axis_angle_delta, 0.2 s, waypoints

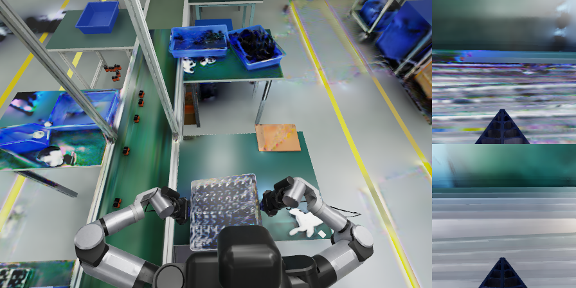R 296 -178 153, -1 31 -95, -100 -1 1, 0. L 285 181 152, 0 -31 -95, 100 2 0, 0. Camera 68 48 1243, 50 -1 -87, -4 -100 -1

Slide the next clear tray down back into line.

right position: 0.3 1.1 0.3; rotation: 0.73 -0.37 0.57 1.5
left position: -0.2 -0.3 0.2; rotation: -0.89 -0.05 0.45 1.2
